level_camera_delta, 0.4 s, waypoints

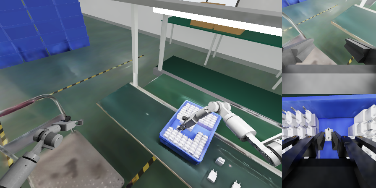R 295 872 579, -28 93 24, 65 0 76, 17. L -470 795 586, 1 67 74, 100 0 -2, 74. Base. Camera 956, 0 68 74, 100 0 0

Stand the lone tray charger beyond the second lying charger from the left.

R498499499500500500486 L500500500500500500500 B500500500
